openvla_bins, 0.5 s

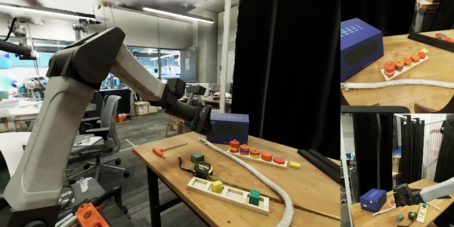R 138 75 630, 88 34 34, 30 15 -94, 59. Camera 330, -3 -98 -21

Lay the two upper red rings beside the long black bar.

158 143 157 134 148 118 186
